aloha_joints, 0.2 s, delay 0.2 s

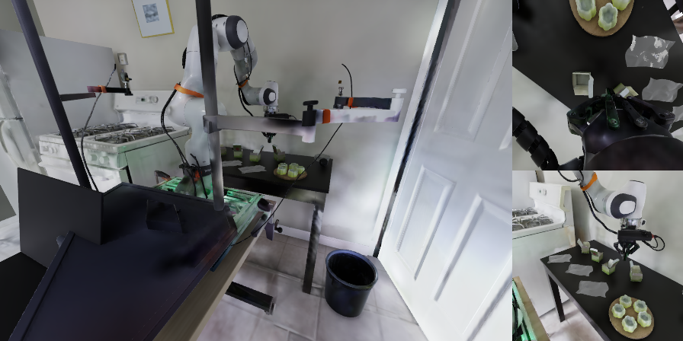R joints -7 17 -2 -121 1 138 -57, 567 -93 139, -1 0 -100, -72 69 1, 0. Camera -618 -512 446, 85 37 -38, 40 -92 0
[-0.120, 0.292, -0.043, -2.110, 0.017, 2.407, -0.989, 0.00]

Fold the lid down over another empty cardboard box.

[-0.155, 0.454, -0.040, -1.992, 0.030, 2.461, -1.020, 0.00]
